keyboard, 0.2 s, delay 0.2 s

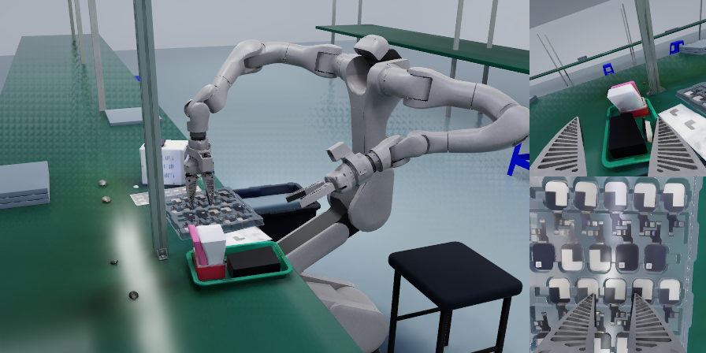R -228 782 1872, 0 100 0, -91 0 -41, 60. L 88 614 1480, -88 34 -33, -24 29 93, 119. Camera 811, 0 34 94, 100 0 0

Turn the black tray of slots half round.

R> r2 w1 x25
